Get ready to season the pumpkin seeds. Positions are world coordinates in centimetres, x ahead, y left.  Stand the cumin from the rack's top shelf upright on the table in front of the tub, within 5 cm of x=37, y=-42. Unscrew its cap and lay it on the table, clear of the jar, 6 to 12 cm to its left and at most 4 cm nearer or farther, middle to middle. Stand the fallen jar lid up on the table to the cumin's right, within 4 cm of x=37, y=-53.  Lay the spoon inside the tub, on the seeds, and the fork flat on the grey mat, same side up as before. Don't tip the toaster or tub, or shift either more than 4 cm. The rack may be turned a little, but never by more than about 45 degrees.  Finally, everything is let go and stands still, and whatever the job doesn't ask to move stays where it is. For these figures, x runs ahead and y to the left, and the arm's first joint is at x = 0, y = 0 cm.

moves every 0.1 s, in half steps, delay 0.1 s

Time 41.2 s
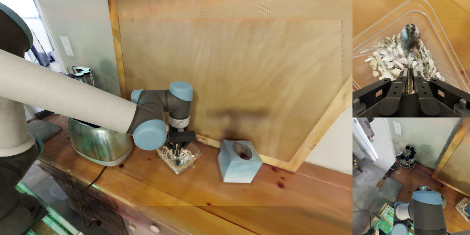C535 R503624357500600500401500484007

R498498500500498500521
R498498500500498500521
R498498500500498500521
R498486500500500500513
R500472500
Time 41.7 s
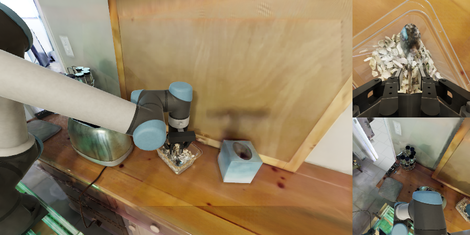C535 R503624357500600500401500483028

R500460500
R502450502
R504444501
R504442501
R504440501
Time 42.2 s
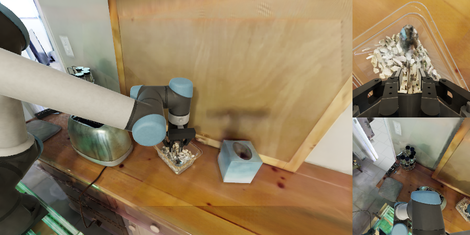C535 R502620358499600500401499483028

R504440499
R506450499
R506462499
R506472499
R506480499
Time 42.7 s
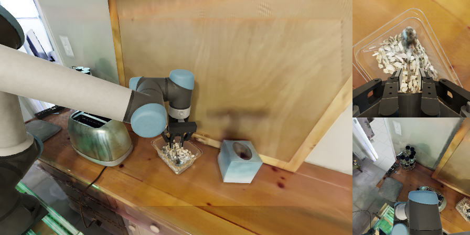C535 R502614358499600500401499483028

R504484499
R504488499
R504492499
R502496500
hold
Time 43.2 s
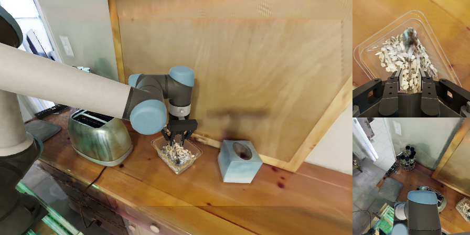C535 R503611358500600500401500483028

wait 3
R493500507
R472494532
R441486567500504502500
R396476610500506502500
R349466647500508502500
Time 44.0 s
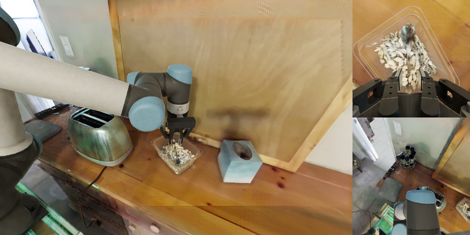C535 R502610359500600500401500484028

R301458674500510500500
R332466641500508500500
R297462646500510500500
R262460647500512500500
R302470615500510502500
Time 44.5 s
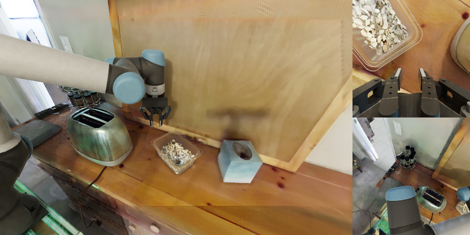C535 R476604383501600500401501489028

R262468615500512502500
R228468605500512502500
R277476578500510502500
R243474569498512500500
R224476549498512500500
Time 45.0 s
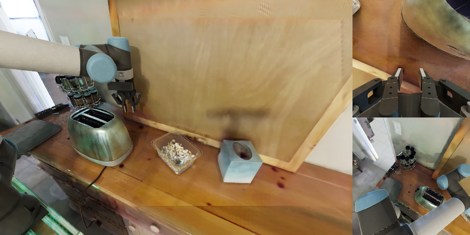C535 R444599400500600501400500495028

R277482534498510500500
R258484518498512500500
R253488499500512500500
R245490484500512502500
R299494480500510502500
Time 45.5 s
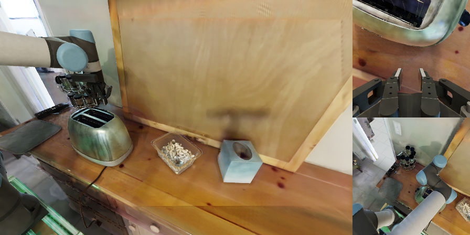C535 R408595406501600500400501501028

R314496468498508502500
R335500463498508500500
R355500462498506500500
R386502466
R424504475
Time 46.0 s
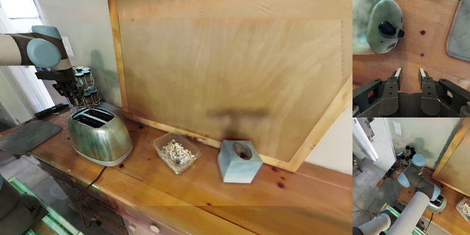C535 R377594402500600501400500507028

R453504482
R474504490
R487504494
R493504495
R495506497
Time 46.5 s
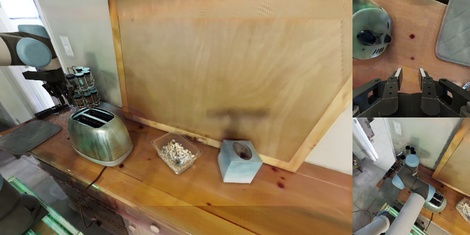C535 R370593400500600501400500508028

R495506497
R498504498
hold
hold
hold
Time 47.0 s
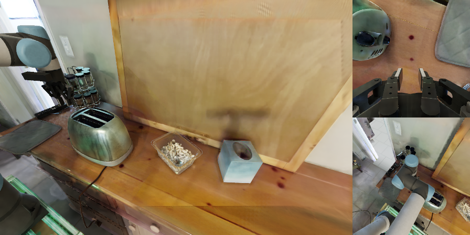C535 R369594400500600500400500507028

hold
R493504511500502500500
R473512538500506500500
R440528575500510500500
R397548616502514500500
R349572647502518500500
R305594661502522500500
R336578628502518500500
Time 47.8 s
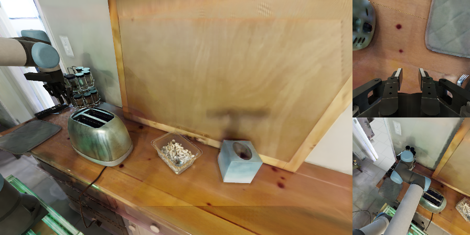C535 R358600412500600499401500513028

R313592620502518500500
R305598603502516500500
R302600587502516500500
R332586566500512500500
R381560543500510500500
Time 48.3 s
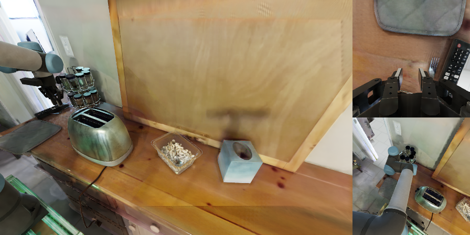C535 R330614429500600500402500522028

R427536527
R460518516
R481506511
R491500507
R497498505
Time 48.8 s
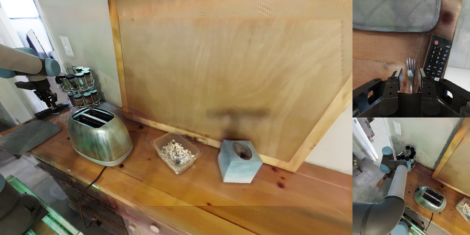C535 R318621433501600499403501525028

R499498504
hold
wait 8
R503510493500498500500
R503522490
R504532487
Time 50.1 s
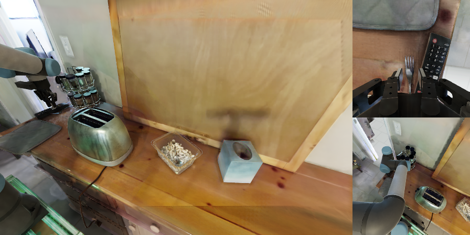C535 R318621433500600500403500525028

R504540485500496500500
R504540485
R503544490
R501546492
R499542496
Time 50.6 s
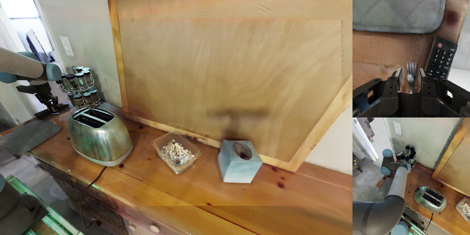C535 R318626432500600500403500524028

R500540498
R500536498
R500532498
R500526498
R500520498500500500472
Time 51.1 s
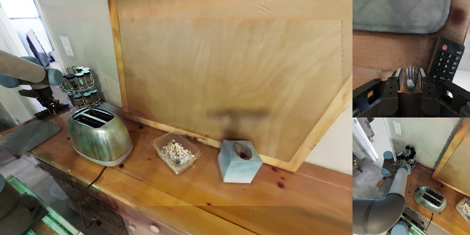C535 R318630431500600500403500523028

R500514498500500500472
R500510498500500500472
R500508500
R500506500500500500482
R500506498498500500482
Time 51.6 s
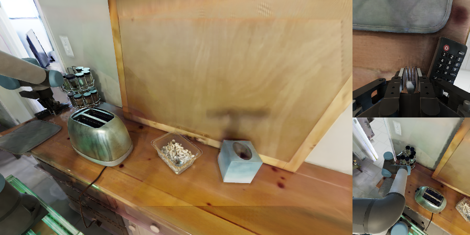C535 R318632431500600501403500523019

R500506498498500500482
R500506498
R500506498
R500506498
R500506498
R499500494
R499496492
R495494480
R494494471
R492494473
R492488469
R489482467
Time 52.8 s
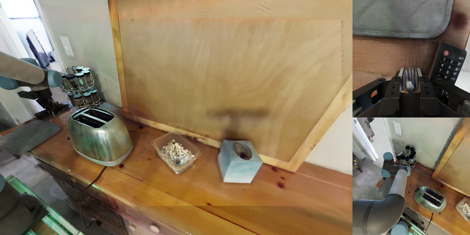C535 R318632429500600500403500523019

R489478463
R488474461
R488472459
R488470459
R488468459
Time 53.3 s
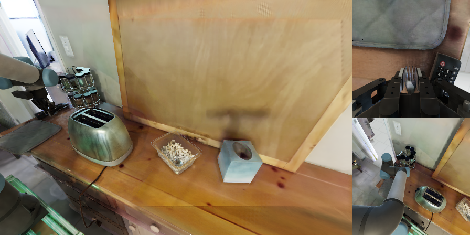C535 R317629424500600500403500523019

R488468457
R489476467
R493482477
R494490487
R497494492
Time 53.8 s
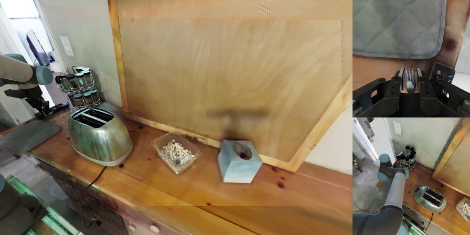C535 R316625419500600500403500523019

R497496494
R497498496
R497498496
hold
hold
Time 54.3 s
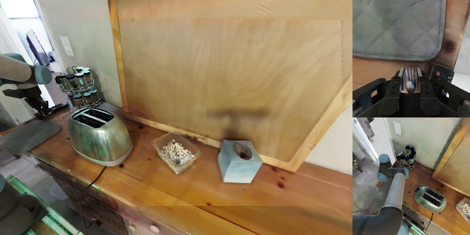C535 R315624418500600500403500523019

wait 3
R497498480
R493492424
R488488348
R488494273
R491508226
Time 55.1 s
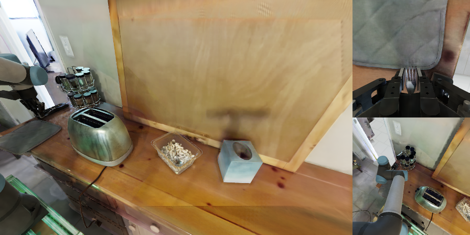C535 R315623410500600500403500523019

R494512277
R500526290
R503528336
R504522384
R504516427
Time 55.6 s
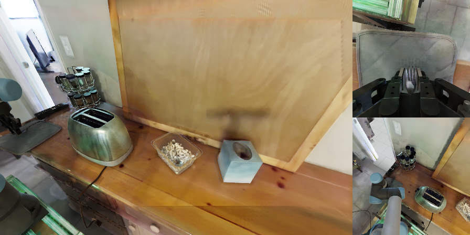C535 R314625376500600500403500523019

R503510461
R501506482
R501502492
hold
hold
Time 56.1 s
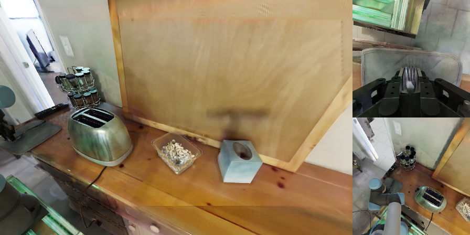C535 R314627369500600500403500523019

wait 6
R501508504
R500526502
R500534502
R500530500
R500524498
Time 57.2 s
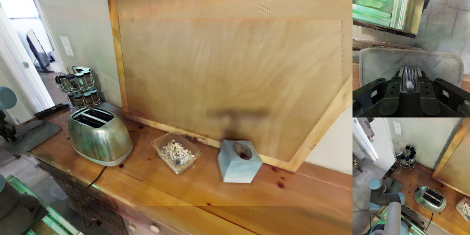C535 R314628370500600500403500523019

R502514498
R501508496
R501506496
R501504496
R502504498
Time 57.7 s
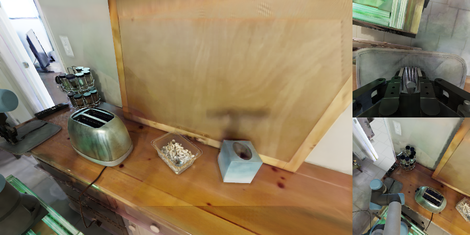C535 R314630370500600500403500523019

hold
R500502498500500500516
R500500498500500500516
R500500498500500500516
R500500498500500500516
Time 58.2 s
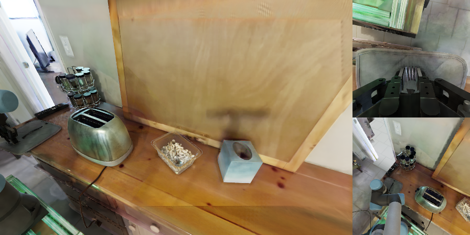C535 R314631370500600500403500523021

R500486500500500500531
R500474500500500500520
R500462502500500500520
R498454502500500500520
R499448504502500500508
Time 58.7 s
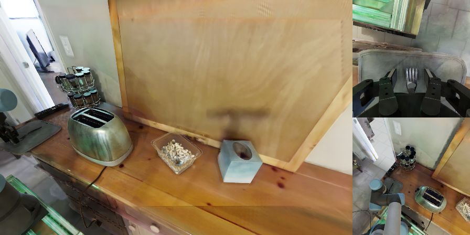C535 R314629369500600499403500523050

R499448504
R499458504
R499470504
R499480504
R499486504
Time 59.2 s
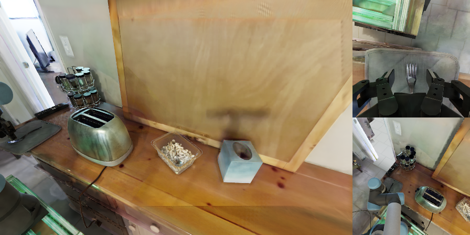C535 R314623369500600499403500523054

R499490504
R501494504
hold
hold
hold
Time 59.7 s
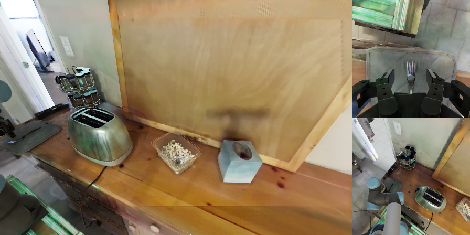C535 R314621369500600500403500523054

hold
hold
hold
R500504500
R500504498
R500504498
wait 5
R501498506
R503496522506492497500
R507490548513484492500
R514482581524472486500
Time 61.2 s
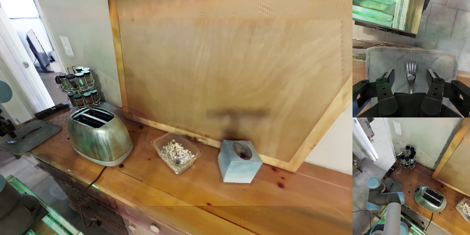C535 R314622370501600501403500523054

R516470615533462479500
R521458645542452472500
R522446669550444465500
R525432686555440458500
R524418697557438449500
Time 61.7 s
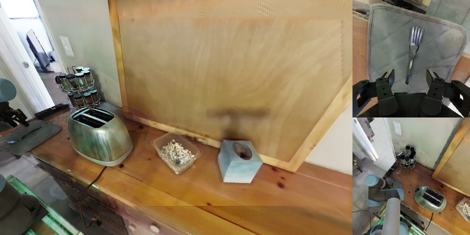C535 R317619384509598516400508506054

R523406701559438443500
R522394697560442437500
R521386687557448431500
R519380673555454430500
R518380653552462428500
